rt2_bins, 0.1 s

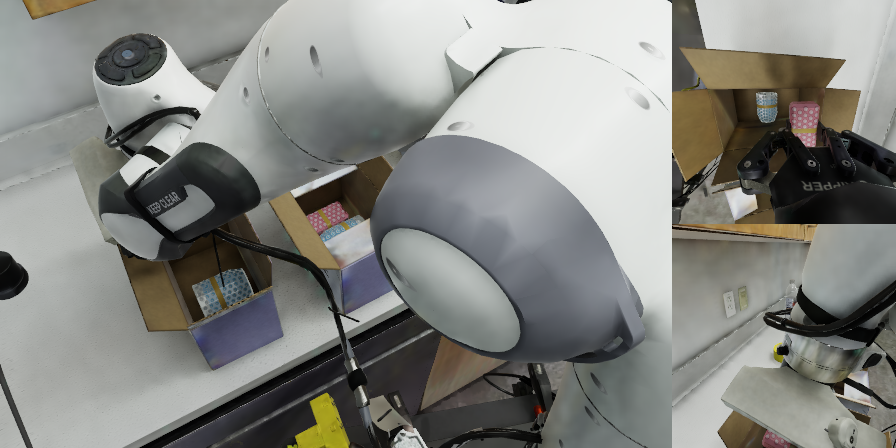R 472 372 387, 22 8 -97, 92 31 23, 44. Camera -76 219 1060, 59 -7 -81, -17 -98 -4

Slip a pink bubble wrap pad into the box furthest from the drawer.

0 131 129 116 127 127 129 243
